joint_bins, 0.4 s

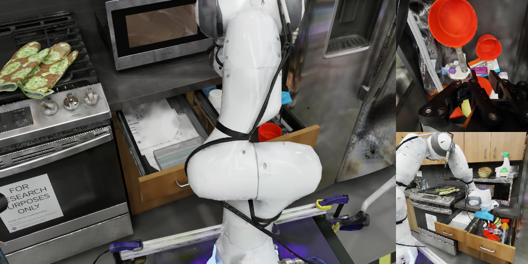R joints -14 35 -6 -121 49 172 -66, 562 -263 -13, 30 -7 -95, 1 100 -7, 27. Camera -438 236 895, 70 -20 -68, -28 -96 0

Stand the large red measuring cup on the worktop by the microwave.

127 128 128 128 127 128 129 81
